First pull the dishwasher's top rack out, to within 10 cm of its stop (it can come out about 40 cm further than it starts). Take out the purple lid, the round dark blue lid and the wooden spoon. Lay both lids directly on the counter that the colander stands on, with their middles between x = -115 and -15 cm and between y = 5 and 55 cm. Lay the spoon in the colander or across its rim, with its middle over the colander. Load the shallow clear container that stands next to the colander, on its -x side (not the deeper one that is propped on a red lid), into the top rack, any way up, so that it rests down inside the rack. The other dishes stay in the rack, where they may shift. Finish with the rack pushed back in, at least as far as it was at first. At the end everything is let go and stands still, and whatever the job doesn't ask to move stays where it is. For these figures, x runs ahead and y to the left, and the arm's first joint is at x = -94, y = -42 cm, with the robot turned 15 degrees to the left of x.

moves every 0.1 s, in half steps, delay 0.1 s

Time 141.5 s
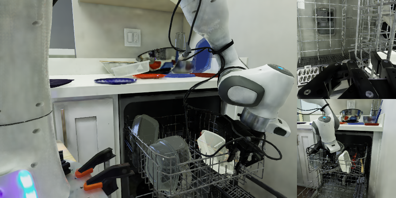C512 R572592402487595528461469587032e504443369

R482492581504510503500
R481492588504508503500
R482492594505508502500
R481494601505508502500
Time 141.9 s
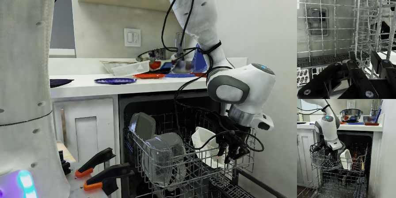C512 R567591413487595529462469587032e501443372

R489494586503508501500
R488496591503508501500
R488498596503508501500
R486502606503510501500
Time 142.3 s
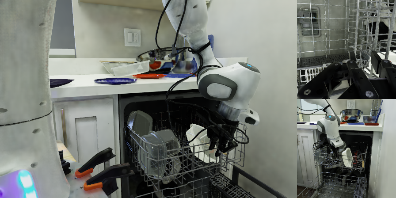C512 R562590423487595529462468587032e497443375

R493502589503508501500
R491504594503508501500
R490504597503508501500
R488504605503508501500
